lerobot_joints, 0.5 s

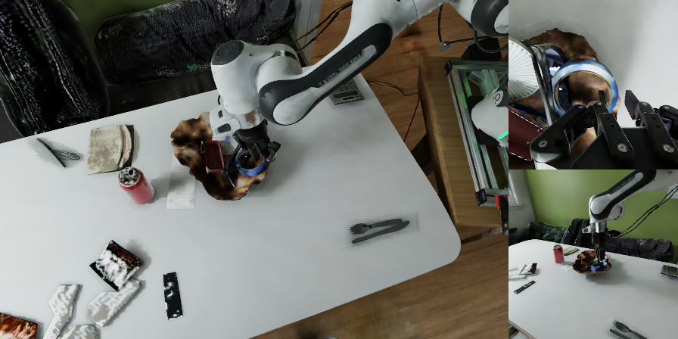R joints 4 55 12 -69 2 113 -51, 684 185 89, -22 13 -97, -84 48 25, 33. Camera 674 623 881, 3 -46 -89, -100 -7 0
{"j1.pos": 4.0, "j2.pos": 54.7, "j3.pos": 11.8, "j4.pos": -68.6, "j5.pos": 1.6, "j6.pos": 112.9, "j7.pos": -50.7, "grip.pos": 37}

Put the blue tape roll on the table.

{"j1.pos": 4.2, "j2.pos": 54.4, "j3.pos": 11.7, "j4.pos": -71.5, "j5.pos": 1.9, "j6.pos": 116.7, "j7.pos": -49.5, "grip.pos": 36}
